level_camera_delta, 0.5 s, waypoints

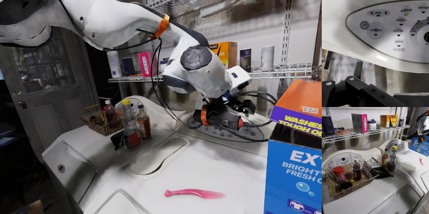R 249 230 569, 51 65 56, -73 0 68, 87. Camera 417, -4 29 96, 99 12 0

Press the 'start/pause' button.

R489496495500501500502
